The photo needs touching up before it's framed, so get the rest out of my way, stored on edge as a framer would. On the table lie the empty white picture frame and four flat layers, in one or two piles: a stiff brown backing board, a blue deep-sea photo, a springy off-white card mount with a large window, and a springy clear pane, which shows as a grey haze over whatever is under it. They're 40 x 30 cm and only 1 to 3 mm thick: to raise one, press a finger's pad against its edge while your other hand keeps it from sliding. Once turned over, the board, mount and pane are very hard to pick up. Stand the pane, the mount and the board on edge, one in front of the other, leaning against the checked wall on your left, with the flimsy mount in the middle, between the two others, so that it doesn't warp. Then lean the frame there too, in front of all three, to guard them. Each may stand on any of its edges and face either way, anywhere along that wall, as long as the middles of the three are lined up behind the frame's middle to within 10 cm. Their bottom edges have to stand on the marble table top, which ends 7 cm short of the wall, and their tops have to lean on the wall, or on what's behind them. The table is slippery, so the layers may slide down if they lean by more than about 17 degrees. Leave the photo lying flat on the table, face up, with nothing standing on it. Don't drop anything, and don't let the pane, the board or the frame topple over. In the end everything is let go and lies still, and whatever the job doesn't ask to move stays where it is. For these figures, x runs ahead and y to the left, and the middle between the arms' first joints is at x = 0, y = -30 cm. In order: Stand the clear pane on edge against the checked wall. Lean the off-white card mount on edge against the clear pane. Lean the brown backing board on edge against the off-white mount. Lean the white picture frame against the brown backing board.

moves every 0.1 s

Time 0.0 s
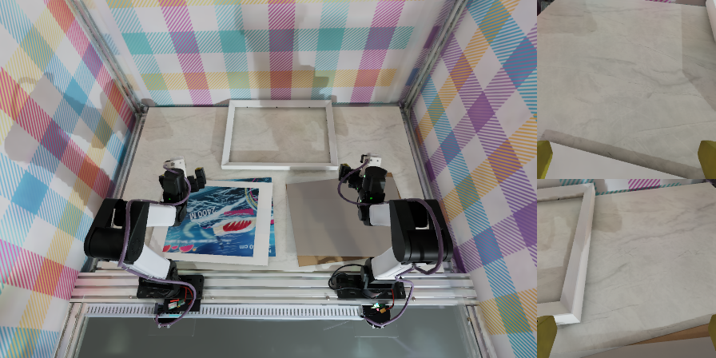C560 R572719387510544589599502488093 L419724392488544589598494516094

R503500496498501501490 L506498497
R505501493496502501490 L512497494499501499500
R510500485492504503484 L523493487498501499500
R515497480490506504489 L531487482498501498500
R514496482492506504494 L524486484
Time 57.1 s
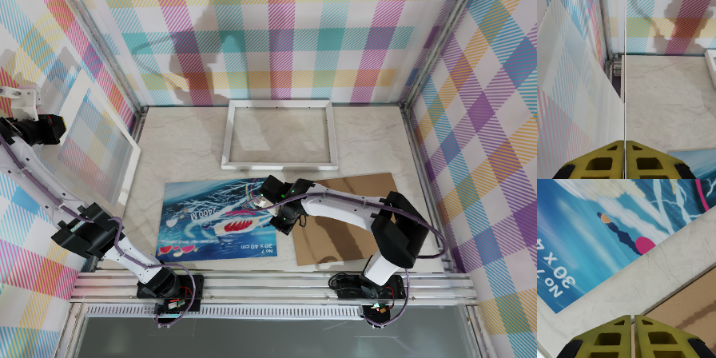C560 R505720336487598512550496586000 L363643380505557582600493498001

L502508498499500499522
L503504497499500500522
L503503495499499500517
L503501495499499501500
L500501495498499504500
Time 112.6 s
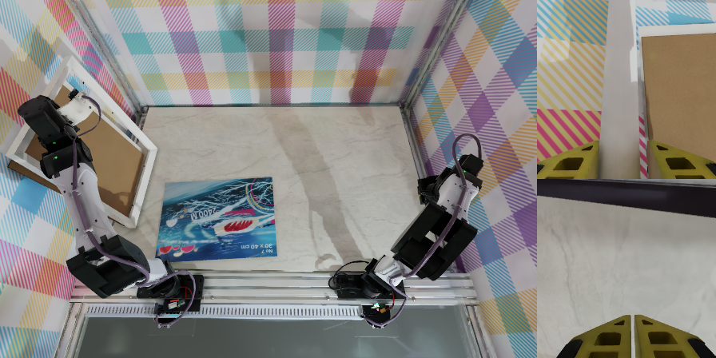C560 R614712359503594534514533407000 L353635385439519577526596497027

L502486497505502506490
L503486497505501505490
L502488497504501505490
L502491497503501505490
L502492497503501505490
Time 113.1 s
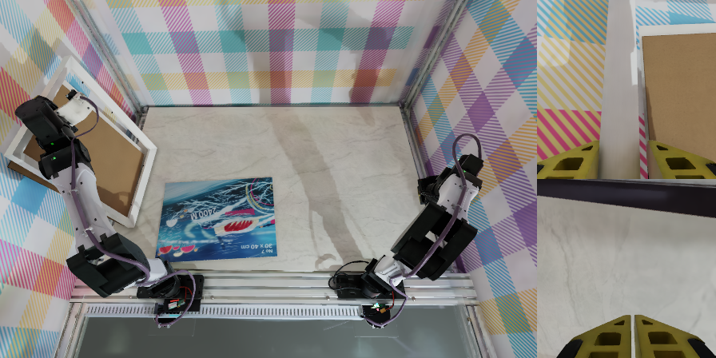C560 R614712359503594534514533407000 L352635386439518577526597498027

L502493497502500504490
L502494497502500504490
L503494497502500504490
L503494497502500504490
L503494497502500504490
L503494497502500504490
L503494497502500504490
L504494497502500504490
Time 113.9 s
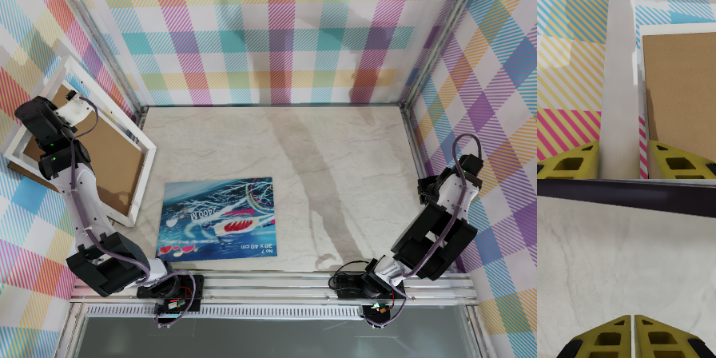C560 R614712359503594534514533407000 L351635386439517578525597498027

L504494496501500504490
L504494496
L504494496
L504495497
L504495497
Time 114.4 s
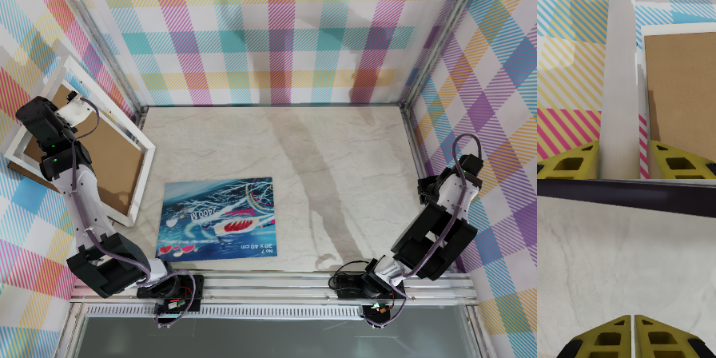C560 R614712359503594534514533407000 L351635386439516578524597499027

L503495498
L503495498
L503495498
L502495498
L502496498
L502496498
L500496498
L498497498
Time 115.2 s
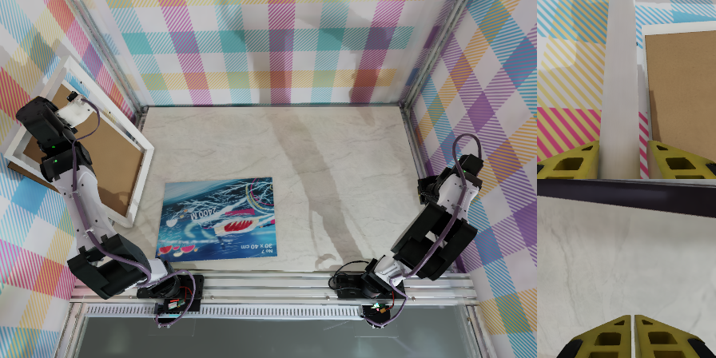C560 R614712359503594534514533407000 L351635385439516578522597498027

L494499499500500498490
L491500500
L487502500
L485503500500500497490
L487503502500500496490
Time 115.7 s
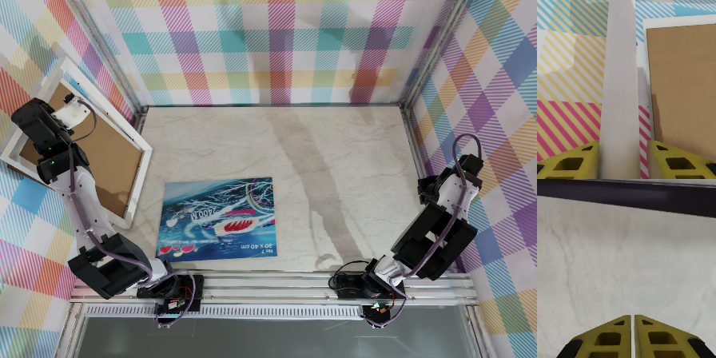C560 R614712359503594534514533407000 L349635384439516578523597498027

L487504504499500496490
L486505505499500496490
L485506505499500496490
L485507505499500496490
L485507505499500496490
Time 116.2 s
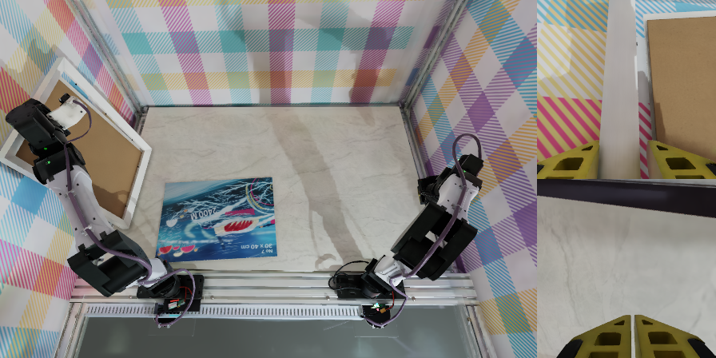C560 R614712359503594534514533407000 L347635384440516578524597498027

L486507505499500496540
L487507505499500496540
L490506505499500496540
L492505506500500496518
L494504506500500495513
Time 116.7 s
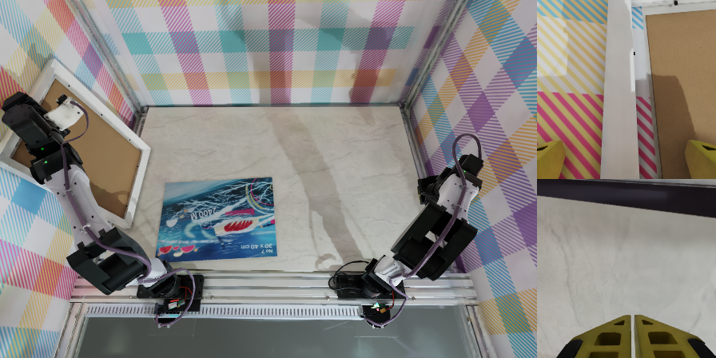C560 R614712359503594534514533407000 L345636383439517577523597497077

L494505506500500495505
L495506505500500495500
L497508503500500495500
L499507501500501496500
L500504501500501497500
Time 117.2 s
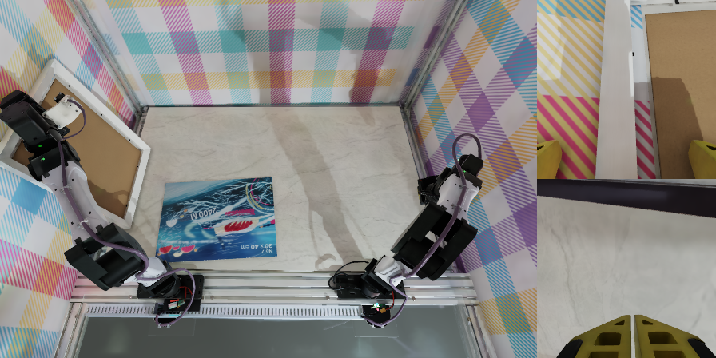C560 R614712359503594534514533407000 L343637385440519577526597497082

hold
hold
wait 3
L503499500
L507499500
L514497500
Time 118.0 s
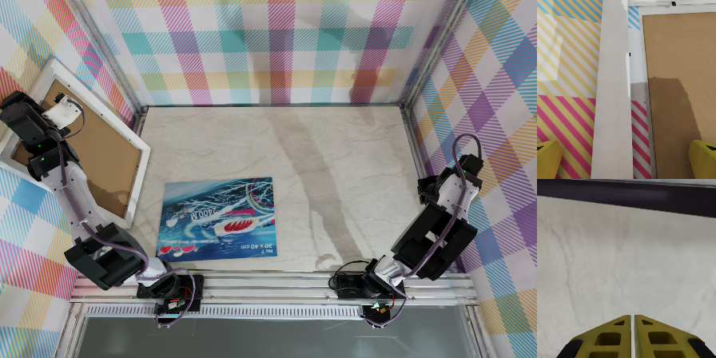C560 R614712359503594534514533407000 L344637385440520578528596497082

L521495499
L532493497
L538490491
L543491484501497501500
L542497481501496501500
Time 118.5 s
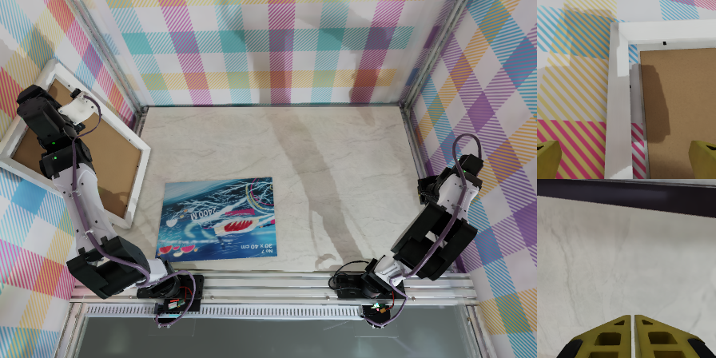C560 R614712359503594534514533407000 L357634386444518581527596497082

L533504483499495500500
L525508485498494499500
L519509486498494499500
L518510486498495500500
L516508486498495500500
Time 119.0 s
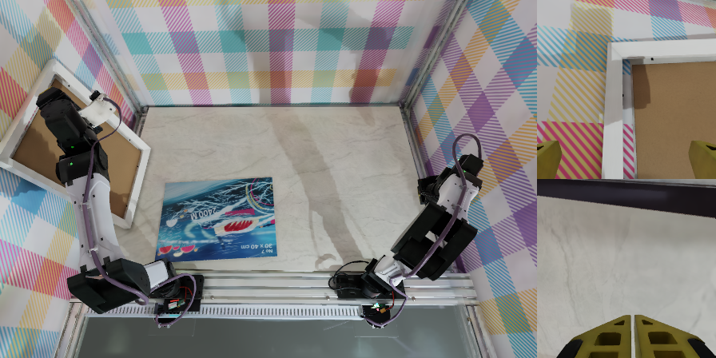C560 R614712359503594534514533407000 L369634384443519580527596496082

L513505487499495500500
L509504488499496500500
L508505489499496500500
L508505489499496500500
L510505490499497500500
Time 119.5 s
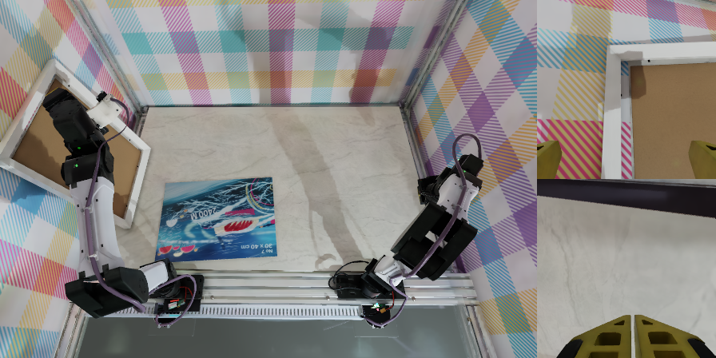C560 R614712359503594534514533407000 L372634383442519579527596496082

L510505489499497501500
L507506489500497501500
L504506490500497501500
L502505491500497500500
L501503493
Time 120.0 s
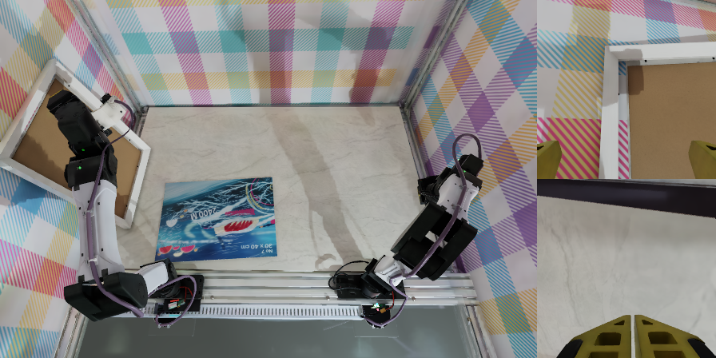C560 R614712359503594534514533407000 L374634382442520579527596496082

L502503493
L502503493
L502502494
L501500496
hold
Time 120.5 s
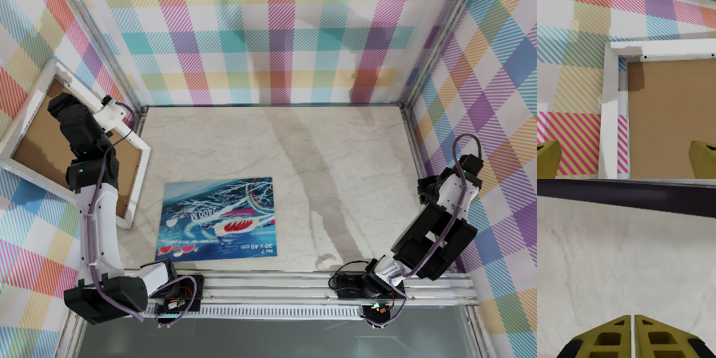C560 R614712359503594534514533407000 L375635380440519578527596497082

hold
hold
hold
hold
hold
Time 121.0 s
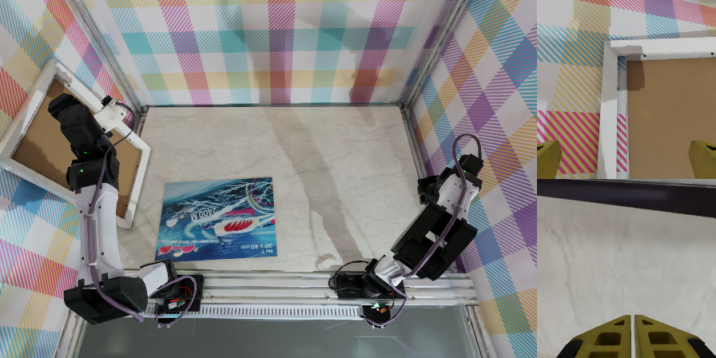C560 R614712359503594534514533407000 L375635380440519578527596497082

hold
hold
hold
hold
hold
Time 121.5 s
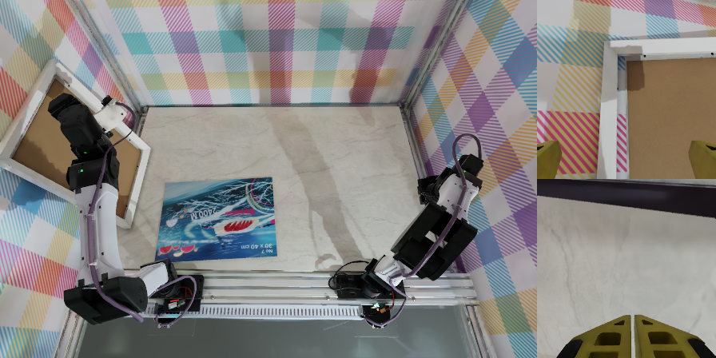C560 R614712359503594534514533407000 L375635380440519578527596497082

hold
hold
hold
hold
hold
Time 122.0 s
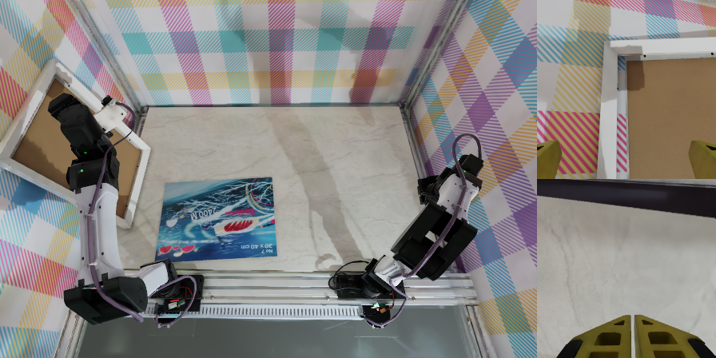C560 R614712359503594534514533407000 L375635380440519578527596497082

done
